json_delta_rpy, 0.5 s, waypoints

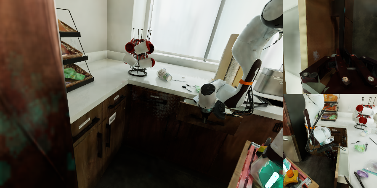R 355 -258 -118, 1 -57 -82, -38 75 -54, 15. Camera 152 653 389, 61 -67 -42, -69 -71 12

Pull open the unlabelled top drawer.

{"arm": {"position": {"x": -45.1, "y": 91.9, "z": -2.7}, "rotation": {"roll": 3.1, "pitch": 2.4, "yaw": -0.5}, "grip": 0.00}}
